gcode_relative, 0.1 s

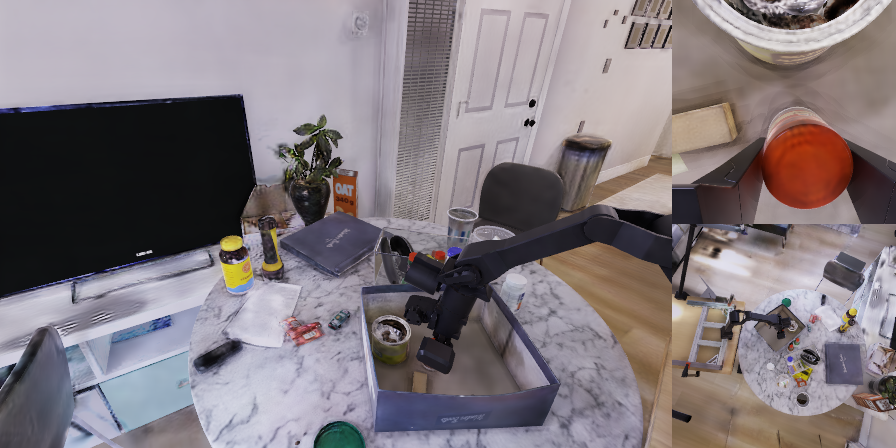R 407 113 39, 16 6 -99, 34 -94 0, 38. Camera 181 588 599, 66 -59 -46, -67 -74 -1

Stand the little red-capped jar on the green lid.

G91 G1 X0.0 Y0.0 Z0.0 A0.0 B0.0 C0.0 S0.0
